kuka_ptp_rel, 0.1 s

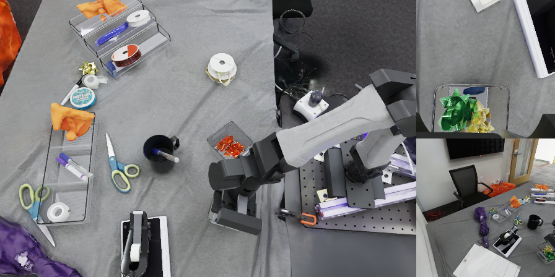R joints 17 101 62 -30 -11 -64, 354 101 82, 28 28 -92, 96 -16 24, 52. Camera 393 339 886, 3 -45 -89, -100 -7 1

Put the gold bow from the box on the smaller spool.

PTP_REL {A1 0.05, A2 0.23, A3 0.07, A4 -0.05, A5 0.06, A6 0.04}
